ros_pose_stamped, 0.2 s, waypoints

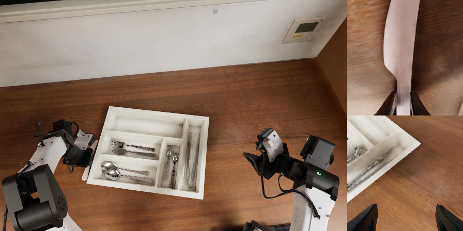R 259 -278 215, 64 42 -64, 54 -84 -1, 56. L 339 319 14, -1 -8 -100, -19 -98 8, 13. Camera 59 -16 917, 45 -3 -89, -10 -99 -2
right_pose: {position: {x: 0.2591, y: -0.2785, z: 0.2154}, orientation: {x: -0.870, y: -0.255, z: -0.402, w: 0.125}}
right_gripper: {position: 0.0561}
left_pose: {position: {x: 0.3392, y: 0.3185, z: 0.0138}, orientation: {x: 0.995, y: -0.096, z: -0.002, w: 0.039}}
left_gripper: {position: 0.0135}

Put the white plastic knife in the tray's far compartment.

right_pose: {position: {x: 0.2587, y: -0.2779, z: 0.2153}, orientation: {x: -0.870, y: -0.254, z: -0.404, w: 0.126}}
right_gripper: {position: 0.0567}
left_pose: {position: {x: 0.3462, y: 0.3198, z: 0.0473}, orientation: {x: 0.994, y: -0.096, z: -0.014, w: 0.054}}
left_gripper: {position: 0.0100}
